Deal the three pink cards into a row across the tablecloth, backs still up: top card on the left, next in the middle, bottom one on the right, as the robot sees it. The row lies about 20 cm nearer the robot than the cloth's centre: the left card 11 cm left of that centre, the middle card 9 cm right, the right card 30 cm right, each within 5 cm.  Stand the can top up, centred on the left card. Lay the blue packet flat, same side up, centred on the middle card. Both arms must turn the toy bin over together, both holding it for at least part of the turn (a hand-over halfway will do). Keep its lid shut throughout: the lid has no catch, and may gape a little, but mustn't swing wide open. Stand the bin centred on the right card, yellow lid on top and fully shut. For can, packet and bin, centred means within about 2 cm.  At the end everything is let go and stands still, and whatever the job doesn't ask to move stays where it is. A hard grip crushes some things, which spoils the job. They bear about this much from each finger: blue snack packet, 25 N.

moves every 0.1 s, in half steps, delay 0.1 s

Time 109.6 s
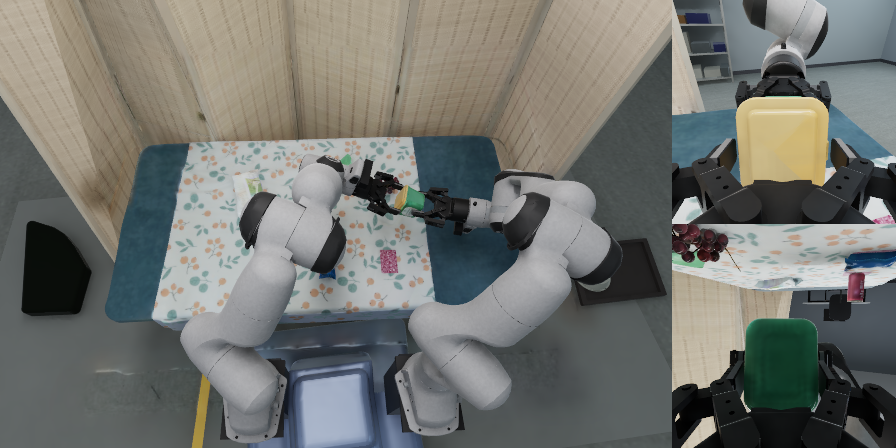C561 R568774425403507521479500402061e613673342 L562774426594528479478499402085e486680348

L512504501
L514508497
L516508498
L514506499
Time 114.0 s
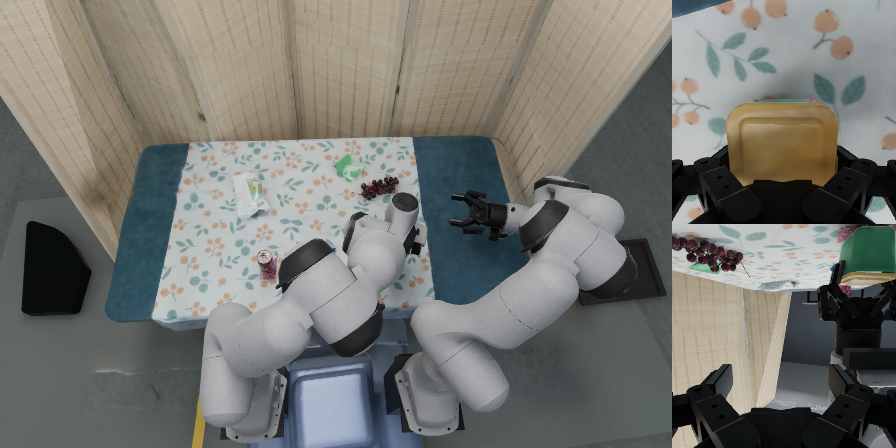C561 R595772419403507521479500402085e621676338 L552807393500600500478500402071e505674312

L502500502
hold
hold
L502500500500502500515
L502500500500500500515
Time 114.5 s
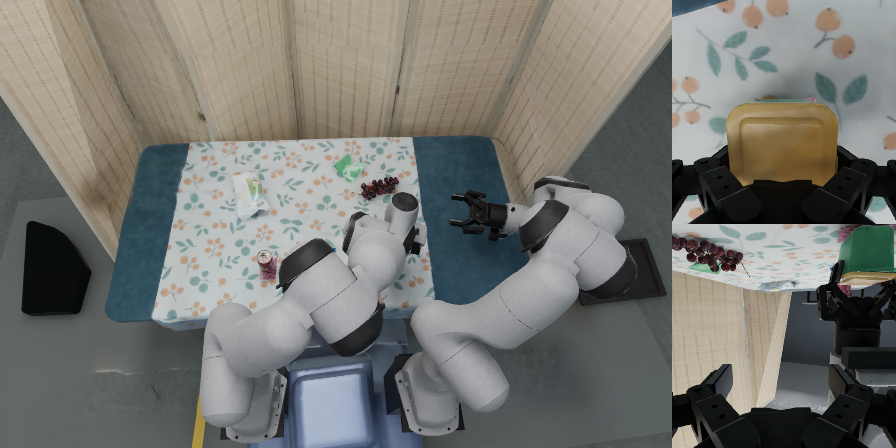C561 R595772419403507521479500402085e621676338 L552807393500600500478500402071e505674312

L502502500500500500515
L500502500500500500508
L500476500
L500450502
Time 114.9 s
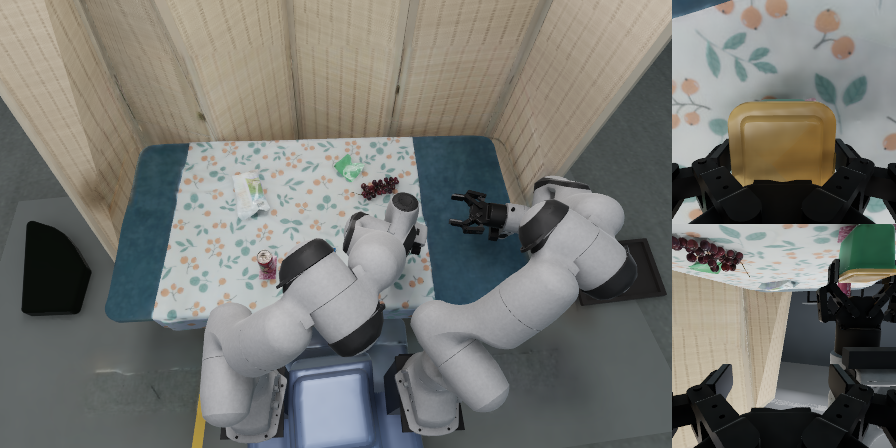C561 R595772419403507521479500402085e621676338 L552807393500600500478500402085e504673312

L498412498
L494398495
L494394495
L494398495
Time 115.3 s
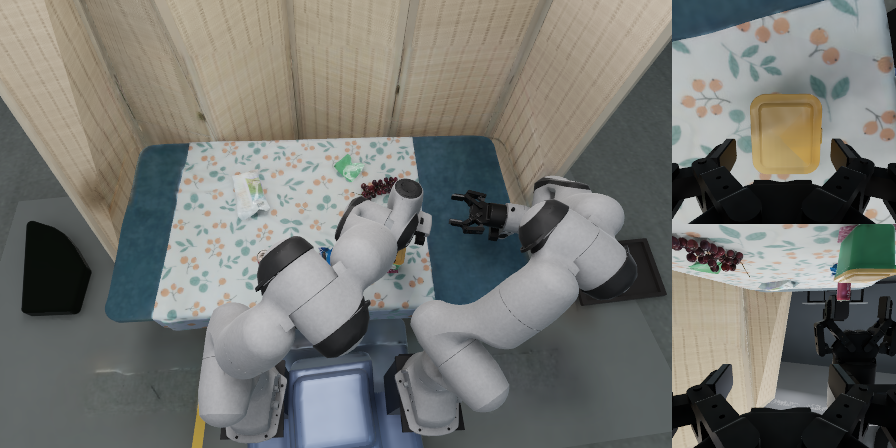C561 R595772419403507521479500402085e621676338 L553790394501600500478500403085e497666310

L496442496
L496482496
L496512498
L500506498
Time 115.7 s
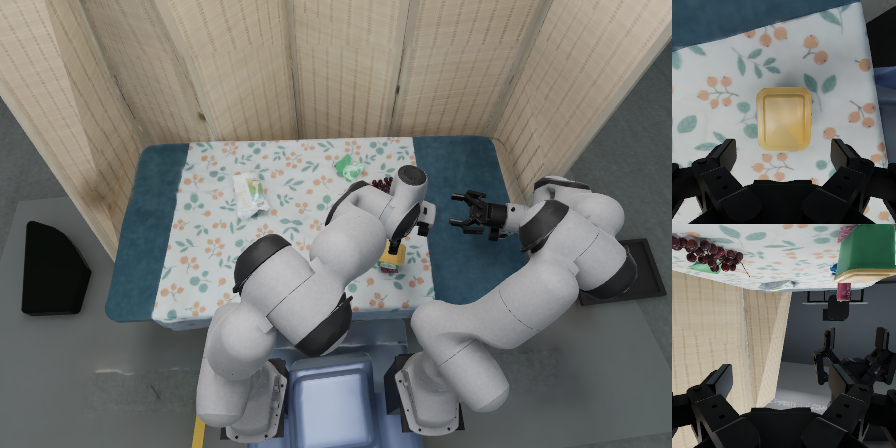C561 R595772419403507521479500402085e621676338 L552780393500600500478500402085e490661309

hold
hold
hold
hold
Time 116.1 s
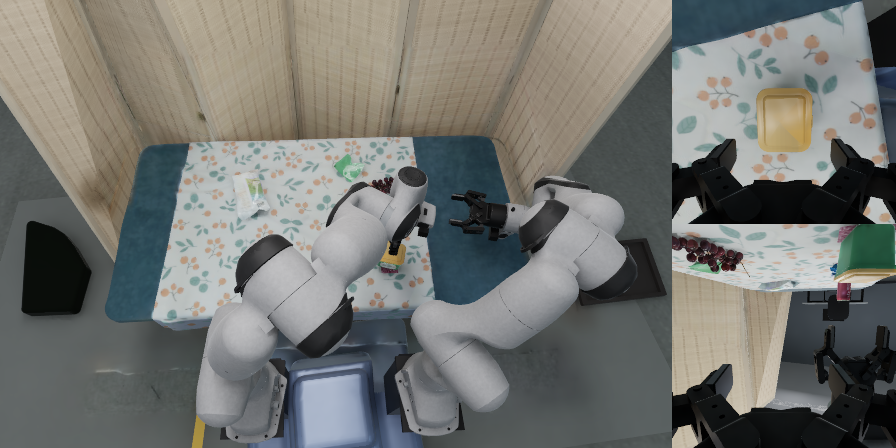C561 R595772419403507521479500402085e621676338 L552780393500600500478500402085e490661308

hold
hold
hold
hold
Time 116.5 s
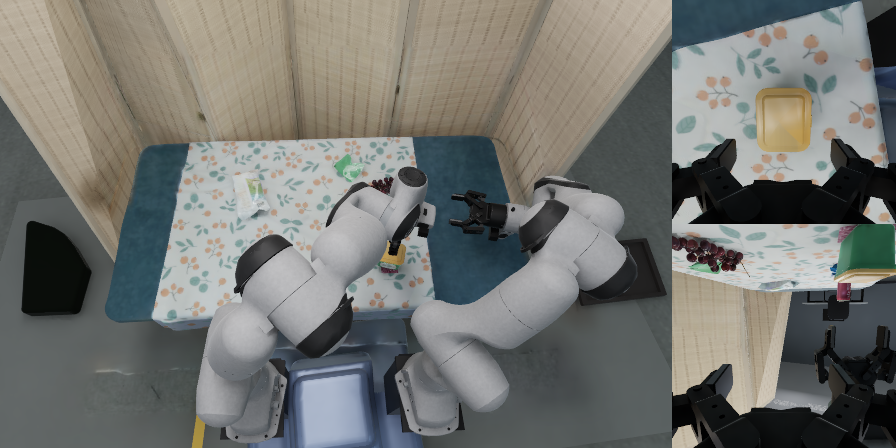C561 R595772419403507521479500402085e621676338 L552780393500600500478500402085e490661308

hold
hold
hold
hold
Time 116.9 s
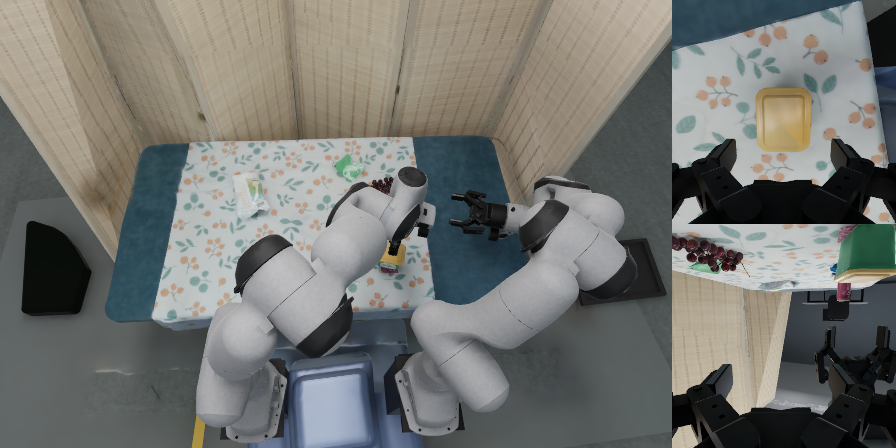C561 R595772419403507521479500402085e621676338 L552780393500600500478500402085e490661308

hold
hold
hold
hold
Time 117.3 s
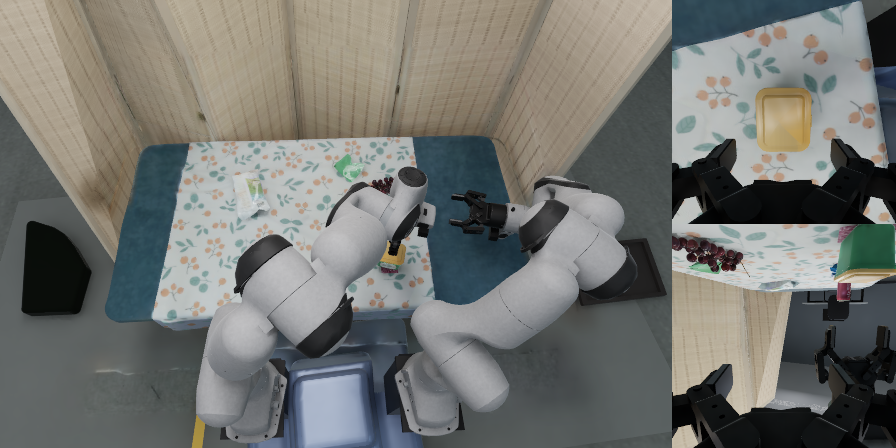C561 R595772419403507521479500402085e621676338 L552780393500600500478500402085e490661308

done
